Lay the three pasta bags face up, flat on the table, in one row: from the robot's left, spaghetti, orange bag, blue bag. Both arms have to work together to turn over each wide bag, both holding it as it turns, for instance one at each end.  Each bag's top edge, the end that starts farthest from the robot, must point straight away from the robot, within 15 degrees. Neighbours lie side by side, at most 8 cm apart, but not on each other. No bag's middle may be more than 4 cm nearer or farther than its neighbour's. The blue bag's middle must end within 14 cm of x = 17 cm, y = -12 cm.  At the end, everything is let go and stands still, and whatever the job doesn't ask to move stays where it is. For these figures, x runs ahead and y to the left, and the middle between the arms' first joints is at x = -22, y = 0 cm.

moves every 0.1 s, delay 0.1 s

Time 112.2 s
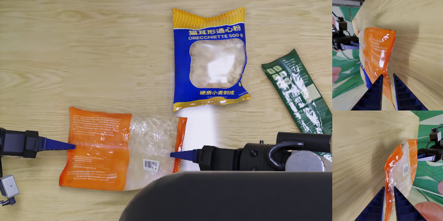C579 R503708267415552507449414504020e583652197 L448708271586551493449586504022e398635220

R498499499
R498499499
R498491500501499502490 L501491501501500498490
R498483500502499504490 L501484501501501496490
R498472499508496507490 L501472500507504492490
R499465499513493509490 L502465500513507490490
R498466499521490508490 L502467499521511490480
R498470500528488506484 L502471499528514491482
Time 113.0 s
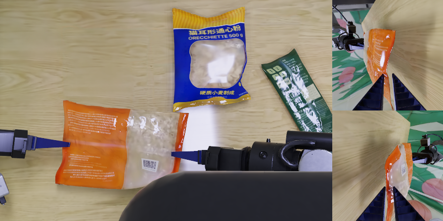C579 R503697267410543508456411486016e585650196 L448697271590543494459589520017e397634220

R498473499530487506485 L502475499530513491483
R498476500531487505485 L503476501530512491484
R498480500532488504490 L503479501531512492486
R498481500532489504490 L503481501532511493487
R498484500531489503490 L503484500532511494488
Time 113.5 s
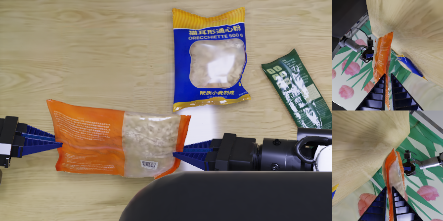C579 R503686266406533508471434430013e586650197 L448686271594533493483566573012e398634221

R497485501532489502490 L503487500532511495488e498497505
R497488501532490501490 L502490501532510495490e497496507
R497490500532490501490 L502493499531510496490
R497492500532490501490 L502496498531511497490
R498495501532490500490 L502497500532510497490
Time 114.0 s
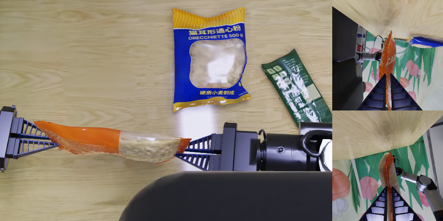C579 R503681266405530508488488402010e586651198 L448681271595529492504513599010e398634223

R497498500532490499490 L502499501533510497490
R497501500532490499490 L502502500533510498490e498497505
R497505499532490498490 L503505501532510499490e497495505
R497507499531489497490 L503509498531511501490
R497509499531489496490 L502511498532512502490
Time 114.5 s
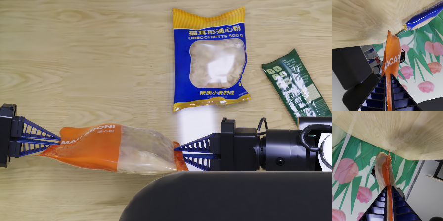C579 R503683267405531509507547412011e585652201 L448683271595530493521454586010e398634225

R497511500532489495490 L503513499532512501490
R497514499531488495490 L503515501532512501490
R496516499531487495490 L503517501532512502490e500499502
R496519499530487494490 L503520500531513503490e499499501
R496520499530487493490 L503523496530514505490
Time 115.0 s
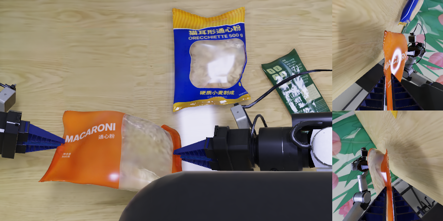C579 R504692267408538508531585457013e585652204 L447692271592538493538415538013e399635226

R497522499525488493490 L504524499526512505490
R497524499520489493490 L504525499521511504490
R496524499512493493490 L504524499512507504490
R496522499505497494490 L505523499505503505490
R496515499501498497539 L505517500502502504537
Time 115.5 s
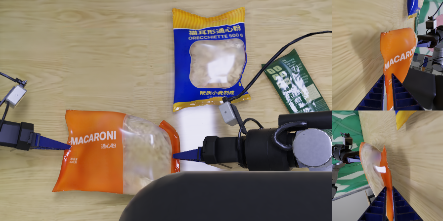C579 R504706267413549508549587495014e584653206 L447705271587549493549413498015e401637226

R496509500500499498539 L505511499501501502537
R497503501500500499531 L503504500500501500528
R501502501500500500511 L499501500500500500508
R510497500 L491496501
R518493500 L483492501
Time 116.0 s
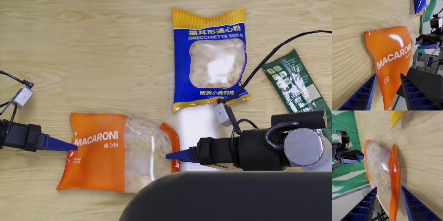C579 R503708266414551506551586496051e584653207 L448709271585552492551414496051e402637226

R521484501501501496500 L478482501500500504500
R520476501501500493500 L479474500501500506500
R503470508506496492460 L496470492504501508460
R487470515509494490460 L511470483506502509460e475471459
R470475523513490491468 L526476472509504507468e482473455
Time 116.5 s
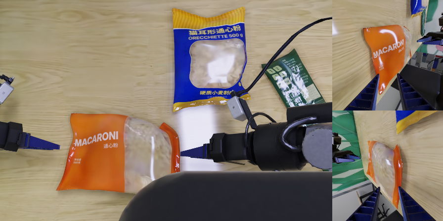C579 R509698268420559507560580500029e589650209 L442698270580559494559419493028e394630218

R463483527516487493487 L533485466509505507488
R457492529515486493500 L538495461509505506500
R457500530514486492500 L538500462509505506500
R458504530514486493500e465497549 L538505462508505506500
R459506530514486493500e465492546 L538508464509505505500
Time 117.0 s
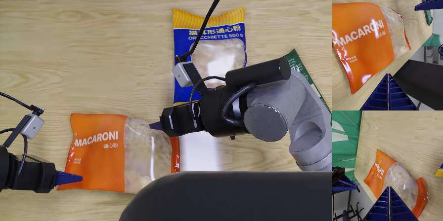C579 R489693284428569506567566534004e579651233 L458694253572570500567430475003e390621198

R461510528513486492500 L532509470507504504500e512504474
R464513528512486492500 L525509476504503503500e512507480
R475513520508490495500 L514505488
R484510514505494496500 L506501494
R494507507503498498500e499490515
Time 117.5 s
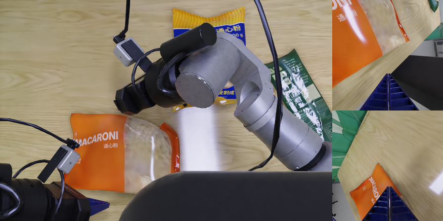C579 R472697296435576505563550560004e564646251 L470698241568573502569437465003e394622188

R498502504e506493510
R505503502
R502501501
R502501501
R502501501
R501501501
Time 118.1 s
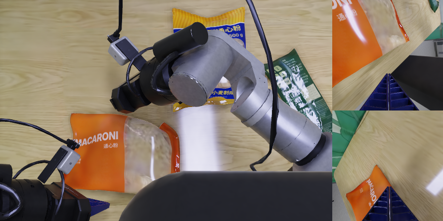C579 R471698297436576506562548562004e564644254 L470698241568573502569437465003e394622188

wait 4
R501506499499500499500 L501507500
R501513498 L502513501
R500524496498499500500 L503524502
R500533493497499500500e499500500 L504532503
R502530491497500499500e501499501 L504529504
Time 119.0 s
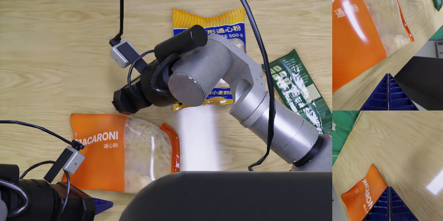C579 R471705297436577504562549562004e563645254 L471705241568573503569437465003e396626189

R503522492 L502521506
R500511488 L500511512
R500505483 L499504516
R499500486e509501498 L497500516
R499501488501500500500e509499501 L495500515502500500500
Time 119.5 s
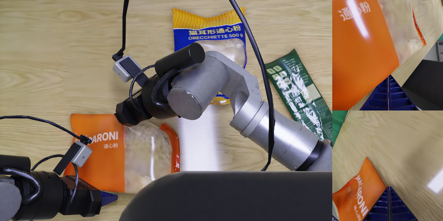C579 R472712292436577504563549561003e565646252 L472712245568573501569437466003e399632193

R496502494505500500500 L483499518504499501500
R493501499509500501500 L472499521505498503500
R494502504509500500500 L462501527505497506500
R496503506507501499500 L460501530506497508500
R498502511504502499500 L460500537507498510500
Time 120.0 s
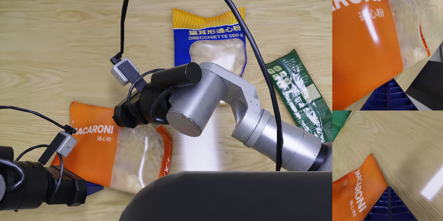C579 R470712296437576516564539565002e567646251 L462712251565576505572441465002e397630196

R500502513e497492512 L464499540506498511500e496500514
R503502516499502498500e497489516 L468498546507497512500e498505518
R507503518498504496500 L473498549507497512500
R509503519496505496500 L479497552507497509500
R510502520496506496500 L483497556508498507500
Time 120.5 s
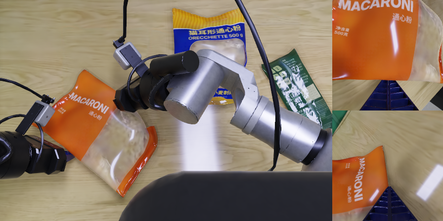C579 R473712306441578521570536562002e565642256 L447713271548587514584460463003e395631205

R512502521496506496500 L489497559508498504500
R513502522495507496500 L494496561508498503500
R513501523494508496500 L499496562507498503500
R512500523494508496500e489483516 L503497561506498502500
R512500524495508496500e490483516 L508497560506499502500
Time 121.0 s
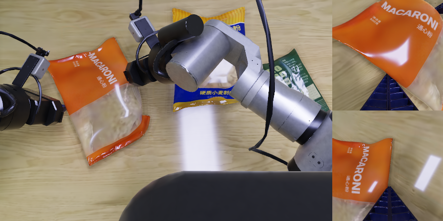C579 R482713319450584522580535549002e562637263 L442714299539588526588472462002e399635222

R512500525497507496500 L511497559505499502500
R511500522499506499500 L513497554504499501500e525508542
R509499520501504501500 L514497550503500501500e526505540
R506498515502502502500 L514497539
R503498512503501503500 L513496530502500500500
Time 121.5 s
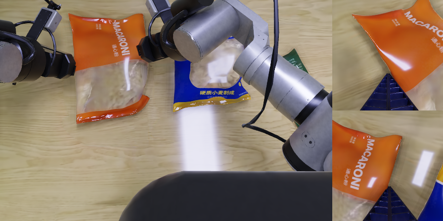C579 R490713331457587525586532539002e559631268 L446714325535588532590478463002e410638241

R500498506502500503500 L507497517
R501498501 L503497508
R505492500e512495504 L495492502
R510486500e518494504 L489486501
R510473502 L486472502
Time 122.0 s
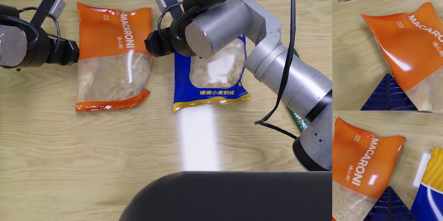C579 R494711334455585527586533539002e563630268 L446712330535588533590478462002e412637246

R508463500 L488462500
R504466501 L492464502
R501474501 L495474501
R500488499 L497487501
R500495500 L498494502
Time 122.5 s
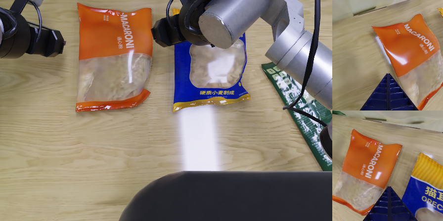C579 R497698334455585527586533540002e571626270 L442698330535588533590478462002e407633245

L499498501
L498498501
L498498501
L498498501
L499498501
hold
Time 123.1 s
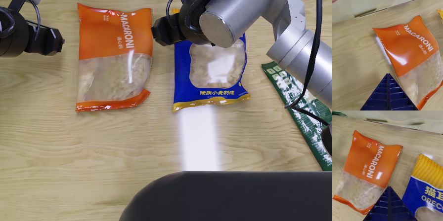C579 R497697334454585527585533540002e572626270 L442697331535587534590478462002e406632245

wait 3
R508497497500500499500 L501495498500499498500
R516495493500500498500 L502489496500499495500
R531489486500500496540 L502479492499497491540
R542484480499499494540 L503471489498496489540
R552484477500499493540 L504465488498496487540
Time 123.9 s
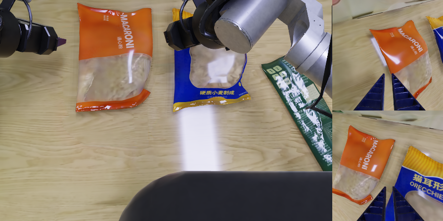C579 R507694330459587527587529539025e581625268 L443690328543584533588469465026e404631243

R554486474500499493540 L505463486498496485540
R556493472500498493540 L504464485498495485540
R556496472500498494540e540496473 L505466484498495485539
R558500471499499493526e538496470 L508475478497496485523
R558500472499499493512 L509483473496496485509
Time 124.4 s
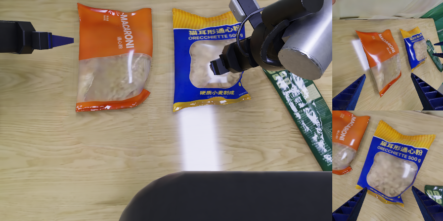C579 R537689316470592525590518540096e603620257 L446672321562571534579444474097e399631235

R557500473499499493500 L512493466496497485500
R557502473499499493500 L514499462496497485500
R556508473499499493500 L514504461495497485500e512521462
R556515473499499493500 L514506463495497485500e516521463
R551521475499499494500e517491469 L513511466496497485500
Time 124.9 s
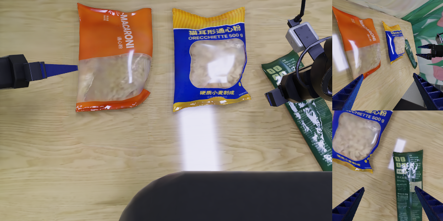C579 R567691301482596523591507541102e619611241 L453669303577555532562423483102e400637220

R547525477499500494500e512495472 L511515469496498486500
R533520483499500496500 L508514478496498490500
R523513489499500497500 L504511486497498494500
R510506495 L502505493499499497500
R503503498 L501503497
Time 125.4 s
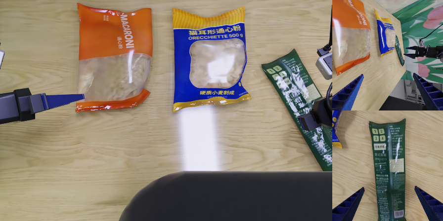C579 R584700292490597522591500542102e624608230 L457674291585542531548413489102e406643208

hold
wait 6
R500508504500499500500
R499516508500498500500
R499525509
R499531508500498500500
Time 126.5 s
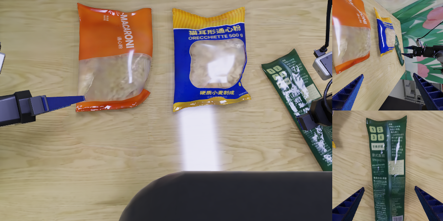C579 R584705294489597522590500544102e623611231 L457675291585542532547412490102e406643208

R500525503
R501517500
R501508501
R500503499
hold
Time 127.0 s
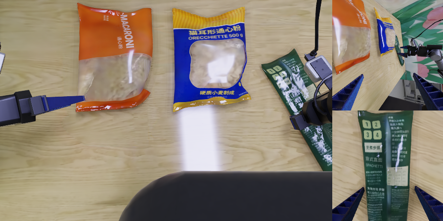C579 R584714296489597522589500545102e620617233 L457675291585542532547412490102e406643208

hold
R500502500
R500504500
R500505499
R500505499
R501505499
R500500500
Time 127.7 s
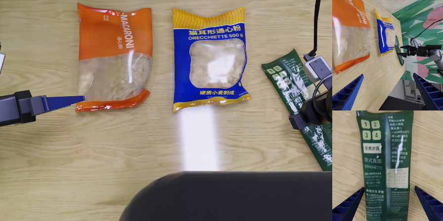C579 R584715296489597522589500546102e619618233 L457675291585542532547412490102e406643208

R500500500
hold
hold
R500499500
R500498500
R500498500501500500460
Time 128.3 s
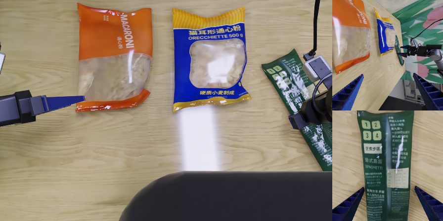C579 R584715296489597521589500545102e619618233 L457675291585542532547412490102e406643208

R500499500501500500460
R501500499500500500460
R502500500500500500460
R502500500500500500460
R502500500500500500460
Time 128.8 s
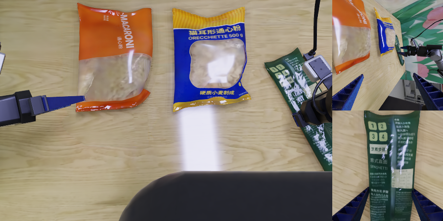C579 R583715296489597522589500546081e620618233 L457675291585542532547412490102e406643207

R501500500500500500460
hold
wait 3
R500496500 L502499499500500499500
R500491500 L504498497500500498500
R499477501 L508496495499500496500
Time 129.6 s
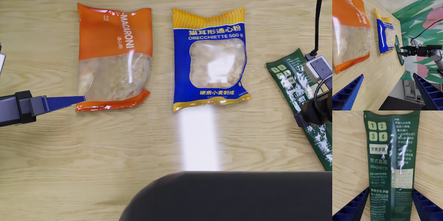C579 R584714296489597522589500545081e620616233 L457675290585541532546412490102e407643207

R498466502 L512495494499500494500
R492457504500500502490 L516494494499500493500
R486452504499501505490 L517493494499500493500
R472454504496503513490 L517492494499500493500
R460458504493505519490 L517492494498500492500
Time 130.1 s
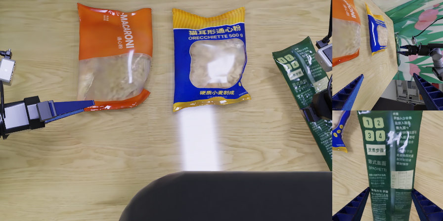C579 R580696295483597519590507543075e623608233 L464672287589533531537407492102e410645205

R451464503490507524460 L517492494498500492500
R448469503489508526460e492518507 L516493494499501493500
R448475503490509526463e490526503 L517494496499501493500
R500500500500500500477 L500500500500500500500
R500500500500500500500 L500500500500500500500
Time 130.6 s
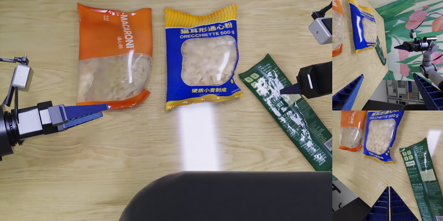C579 R559681297450586510584546529002e621611236 L471669285593523530526404494102e414648203

R486493498497502506500
R490496501499501504500 L503499499
hold
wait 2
R505504499502498497500
R512509497505496494500
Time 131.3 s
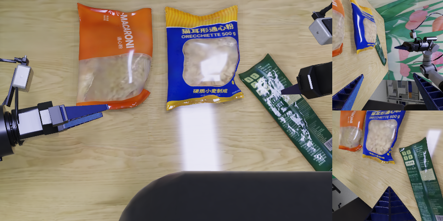C579 R558680297448585509583547529000e621611236 L471669285593523530526403494102e414648203

R524520493508491486540
R532530489511488480540
R530535488511486479540
R527538487509485478540
R517530491505489484540
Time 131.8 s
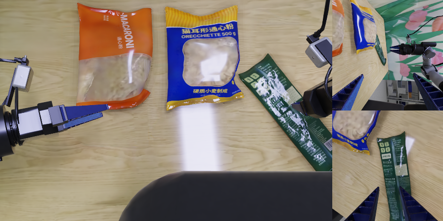C579 R572693294475595518586513550049e623609232 L471669285593523530525403494102e414648203

R507521492502493491540
R503510497502497496530
R499503497500499499516
R499501498499499500506
hold
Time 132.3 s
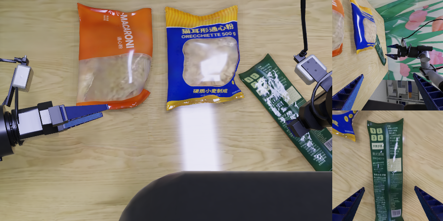C579 R576700292486597520582500558102e622612232 L471669285593523530525403494102e414648203

hold
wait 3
R497508502
R496517505501500499500
R496526505
R497531505
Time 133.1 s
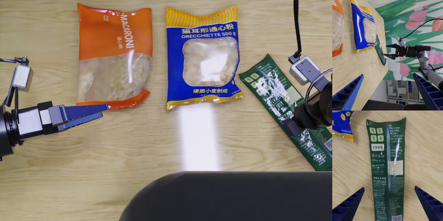C579 R574705293486597520581500558102e620615233 L471669285593523530525403494102e414648203

R499526502
R501517501
R501508500
R501503499
hold
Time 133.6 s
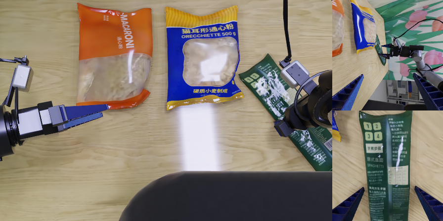C579 R574714294486597520581499558102e617621234 L471669285593523530525403494102e414648203

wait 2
R501503500
R501505500
R500505499
R500505499
R500505500
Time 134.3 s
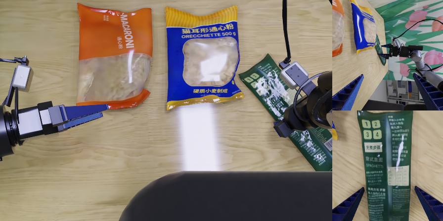C579 R574715294486597520581499558102e617622234 L471669285593523530525403494102e414648203

R500500500
R500500500
hold
hold
hold
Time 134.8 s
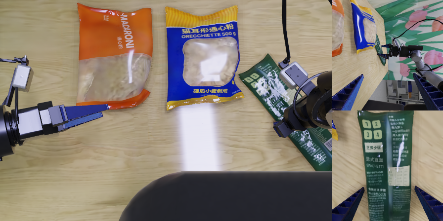C579 R573715294486597520581499558102e617622234 L471669285593523530525403494102e414648203

hold
R500499501501500500460
R500499500501500500460
R500500499500500500460
R502500500500500500460
R502500500500500500460
